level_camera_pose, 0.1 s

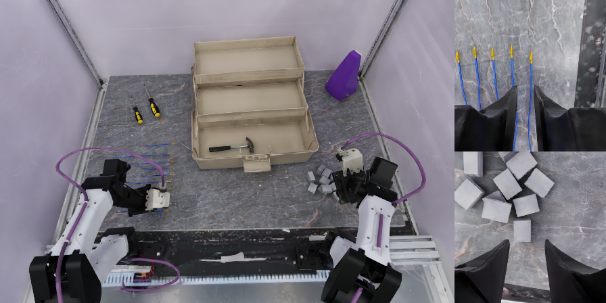R 357 872 359, -7 80 60, 96 -12 27, 42. L -257 886 313, 57 81 12, 2 14 -99, 17. Camera 943, -2 86 50, 100 2 0
R589718340493580560596488527042 L436722328557581512502514401017

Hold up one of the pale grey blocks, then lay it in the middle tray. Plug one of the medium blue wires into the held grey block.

R589719340491580559595490528041 L436725328558581509502510400016
